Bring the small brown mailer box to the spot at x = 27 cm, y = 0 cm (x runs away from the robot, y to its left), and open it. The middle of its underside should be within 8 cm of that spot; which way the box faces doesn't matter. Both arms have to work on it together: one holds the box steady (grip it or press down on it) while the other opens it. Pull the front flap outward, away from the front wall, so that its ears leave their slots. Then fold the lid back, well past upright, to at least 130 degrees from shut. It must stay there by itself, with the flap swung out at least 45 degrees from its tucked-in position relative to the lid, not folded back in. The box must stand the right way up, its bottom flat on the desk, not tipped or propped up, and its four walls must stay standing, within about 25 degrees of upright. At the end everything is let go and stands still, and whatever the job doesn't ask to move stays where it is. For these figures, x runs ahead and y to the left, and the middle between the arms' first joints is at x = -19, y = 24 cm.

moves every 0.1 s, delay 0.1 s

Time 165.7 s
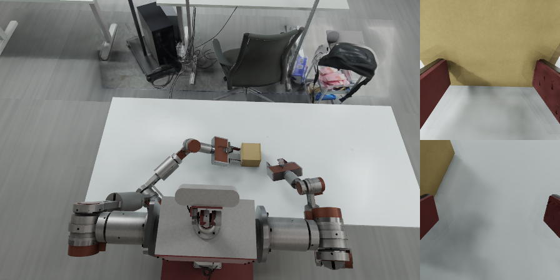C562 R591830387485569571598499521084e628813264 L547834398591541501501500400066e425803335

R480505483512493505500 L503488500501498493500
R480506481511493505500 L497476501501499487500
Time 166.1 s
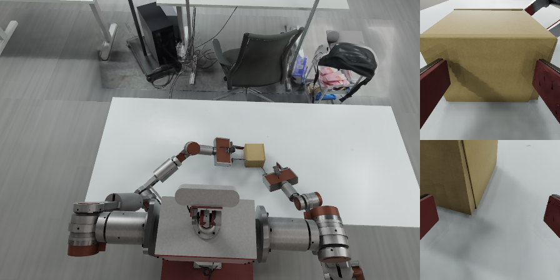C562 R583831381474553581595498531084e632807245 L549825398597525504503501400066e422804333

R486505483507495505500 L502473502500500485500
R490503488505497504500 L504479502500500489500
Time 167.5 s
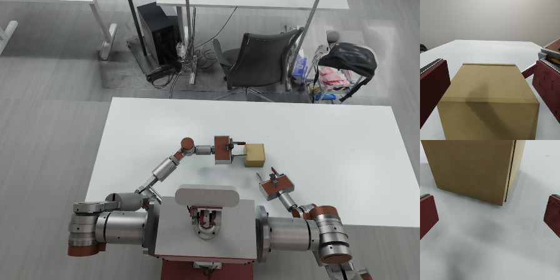C562 R577833375466542584593499538084e638801236 L550813399600502504504499400066e422804333

R494503505 L505508505501501500500
R492504506 L505509505e500491515
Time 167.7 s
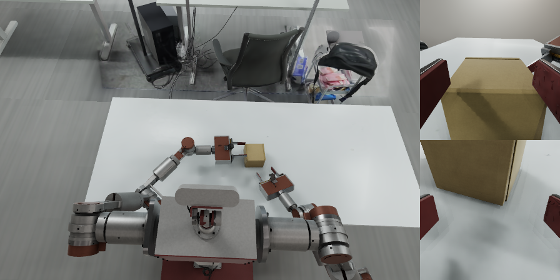C562 R576833375466542584593499538084e637802237 L551816400600502504504500400066e423803335

R492504508 L502508503e494493513
R491504509 L500506501
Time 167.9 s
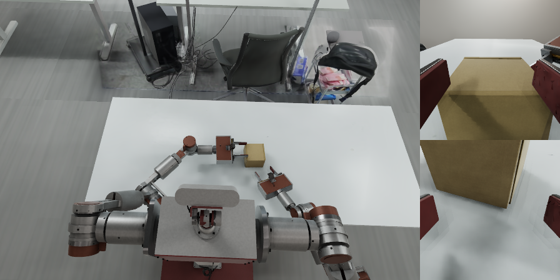C562 R575834377466542584593500537084e636803238 L552817400600501503503500400066e424801337

R491504508499501500500e481510504 L500506500
R491504507e481509503 L500504500
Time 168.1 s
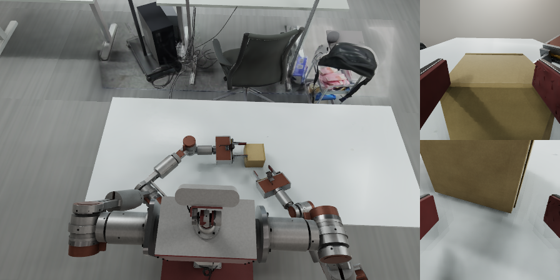C562 R573835379466542584593500537084e633805240 L552818401600501503503500400066e424801338

R493503505 L500504500e494497507
R496502503 L500503500e493496508
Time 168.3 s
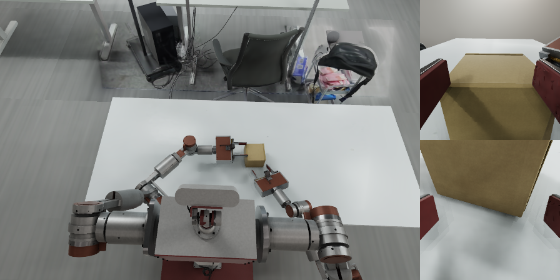C562 R571836380467543584593500537084e629807241 L553818401600501503503500400066e424800339

R498501502 L499502500
hold
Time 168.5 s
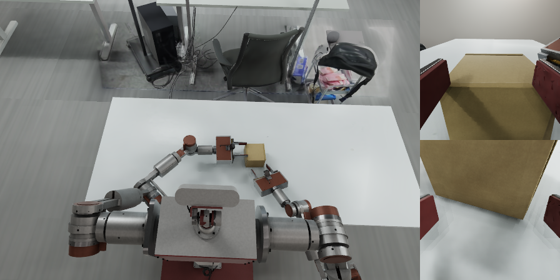C562 R571836381467543584593500537084e629807241 L553818401600500503503500400066e423799340

hold
hold
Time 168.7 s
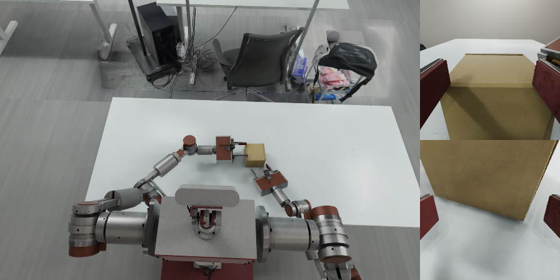C562 R570836381467543584593500537084e628807241 L553818401600500503503500400066e422799340

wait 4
R496501499
R493502500
R491502500
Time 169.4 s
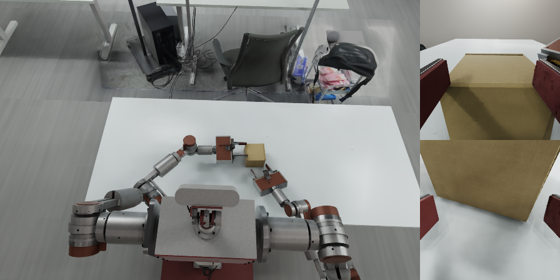C562 R569836381467542584593500537084e627808241 L553818401600500503503500400066e422799340

R491502500501501500500
R495500498
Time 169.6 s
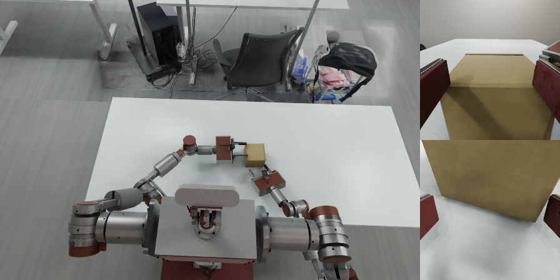C562 R568837381467542585593499536084e625808241 L553818401600500503503500400066e422799340

R499500495501500501500
R500499492502500501500
